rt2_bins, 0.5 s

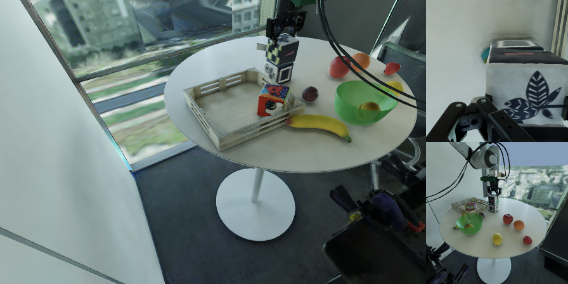R 733 -2 134, 0 0 -100, 1 100 0, 69. Camera 162 535 449, 63 -26 -73, -45 -89 -7

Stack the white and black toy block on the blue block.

0 128 128 128 128 128 128 0
